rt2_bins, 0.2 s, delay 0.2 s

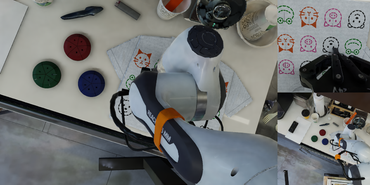R 469 128 206, -20 5 -98, 28 96 -1, 2. Camera 439 300 1010, 1 -15 -99, 1 -99 15

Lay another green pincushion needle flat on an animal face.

0 128 127 127 128 128 128 255
